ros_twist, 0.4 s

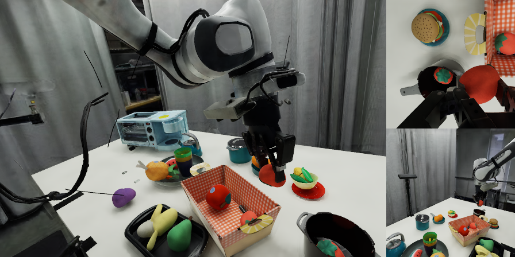R 538 -317 217, -8 -18 -98, 45 87 -19, 41. Camera 186 -465 464, 66 68 -31, 67 -72 -16

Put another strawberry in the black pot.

twist: {linear: {x: 0.040, y: -0.137, z: -0.012}, angular: {x: 0.20, y: -0.09, z: -0.09}}
gripper: {position: 0.002}
